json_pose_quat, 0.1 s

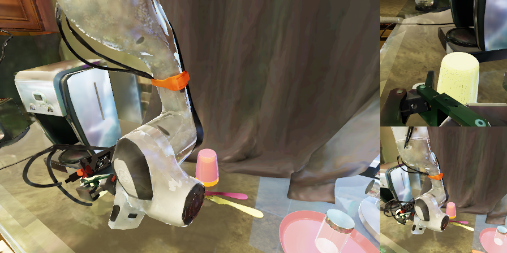R 304 134 84, 10 96 -25, 99 -10 0, 89. Camera 84 -297 405, 79 45 -42, 48 -87 -3
{"arm": {"position": [0.304, 0.134, 0.084], "rotation": [0.409, -0.586, -0.530, -0.456], "gripper": 0.089}}

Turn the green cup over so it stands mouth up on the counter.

{"arm": {"position": [0.304, 0.165, 0.066], "rotation": [0.412, -0.586, -0.538, -0.444]}}
